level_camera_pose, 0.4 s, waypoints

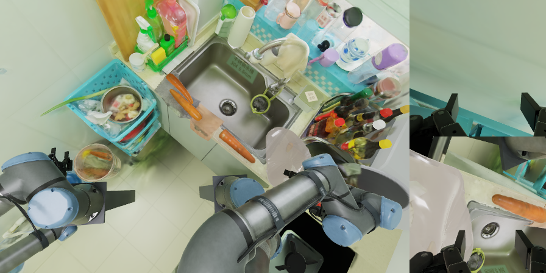R 447 738 56, -32 87 38, -90 -41 17, 57. L -601 1124 194, -12 11 99, -36 -93 6, 71. Camera 1748, 14 96 25, 99 -14 0
R612685264468587538410459517057 L350781299488511599464407506071

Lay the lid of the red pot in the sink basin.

R667682244504598518402501517056 L350781299488510599464407505070
